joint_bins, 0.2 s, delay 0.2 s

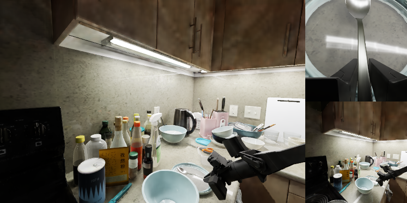R joints -6 112 67 -1 -20 -24, 500 4 30, 70 26 -67, 41 -91 7, 9. Camera 190 433 406, 88 -46 -10, -46 -89 2

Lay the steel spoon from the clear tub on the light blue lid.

128 128 128 128 128 129 0
